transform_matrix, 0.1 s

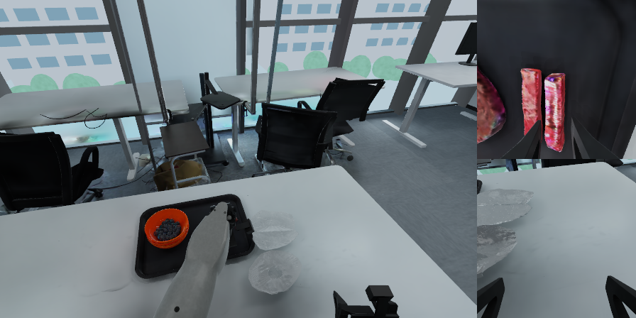R 441 -235 139, 92 1 -38, 0 -100 -3, 89. L 666 114 38, 22 4 -97, -93 -29 -22, 25. Base. Camera 154 58 775, 81 0 -58, 0 -100 0
right matrix: 0.384 0.003 0.923 0.441 -0.024 -1.000 0.013 -0.235 0.923 -0.027 -0.384 0.139; gripper: 0.089
left matrix: 0.294 -0.930 0.220 0.666 -0.956 -0.292 0.041 0.114 0.026 -0.222 -0.975 0.038; gripper: 0.025
base: 0.000 0.000 0.000

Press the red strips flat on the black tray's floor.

right matrix: 0.382 0.002 0.924 0.441 -0.024 -1.000 0.012 -0.235 0.924 -0.026 -0.382 0.139
left matrix: 0.291 -0.933 0.213 0.666 -0.956 -0.290 0.037 0.115 0.027 -0.214 -0.976 0.034
base: 0.000 0.000 0.001
